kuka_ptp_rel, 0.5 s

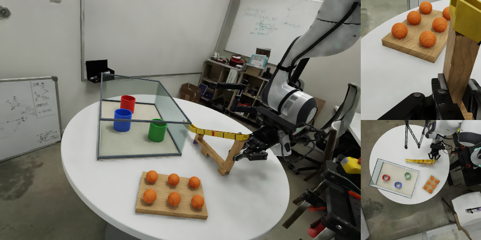R joints -14 50 -24 -125 83 96 4, 413 -79 83, 36 84 -41, 92 -40 0, 19. Camera 342 450 397, 45 -78 -44, -77 -58 25

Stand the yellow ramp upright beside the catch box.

PTP_REL {A1 0.69, A2 0.21, A3 -0.64, A4 -0.03, A5 0.34, A6 -0.49, A7 -0.07}
GRIP(0.4)
